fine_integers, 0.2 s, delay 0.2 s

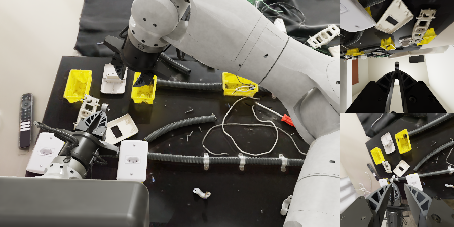R 431 37 264, 6 34 -94, -33 -88 -34, 29. L 393 111 166, 93 -18 -31, 22 97 10, 12. Camera 29 -79 819, 50 3 -86, 5 -100 0
43092,3713,26396,-27526,4767,-69,2936,39347,11113,16578,2853,18615,-577,1244

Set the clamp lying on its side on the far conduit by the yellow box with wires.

43328,6196,24221,-27342,5016,386,2868,40500,10438,16993,4492,16971,-214,604
